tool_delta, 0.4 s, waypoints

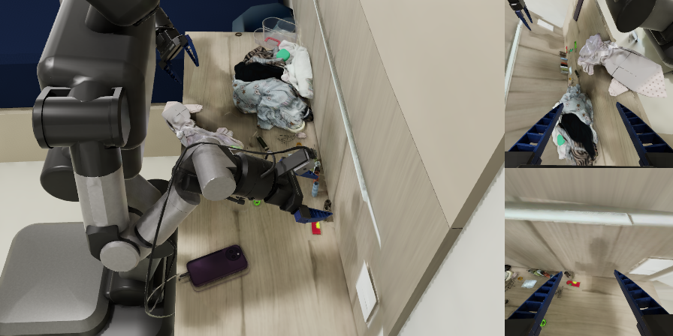R 151 888 657, 82 54 18, 21 1 -98, 102. L -211 1023 1264, 55 54 -64, -61 78 14, 102. Camera 1149, 0 77 64, 100 0 0

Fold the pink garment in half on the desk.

L504530488494505519500
